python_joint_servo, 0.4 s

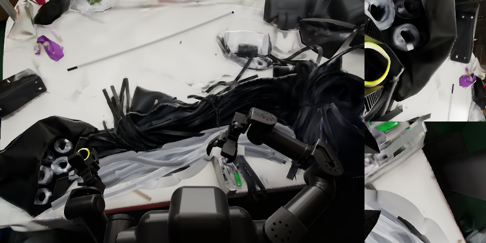R joints -78 -56 83 -109 -13 -16 88, 326 -140 160, -36 24 -90, 41 91 7, 82. L joints 13 7 41 -146 47 74 33, 378 492 146, 72 47 -51, 56 -83 2, 64. Camera 43 50 1207, 42 -3 -91, -4 -100 1
right.servo_j([-1.363, -0.979, 1.457, -1.896, -0.227, -0.284, 1.541])
right.gripper.move(0.082)
left.servo_j([0.220, 0.129, 0.715, -2.546, 0.828, 1.285, 0.582])
left.gripper.move(0.064)

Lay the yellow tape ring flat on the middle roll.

right.servo_j([-1.368, -0.960, 1.470, -1.883, -0.188, -0.440, 1.601])
right.gripper.move(0.088)
left.servo_j([0.144, 0.158, 0.748, -2.418, 0.925, 1.245, 0.795])
left.gripper.move(0.054)
